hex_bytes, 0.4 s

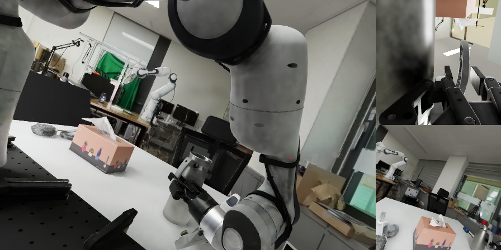R 41 194 625, -70 -13 70, -70 -2 -71, 28. Camera 341, 2 4 100, 92 -40 0

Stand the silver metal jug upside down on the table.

8027FF7FC7F4803802AA6
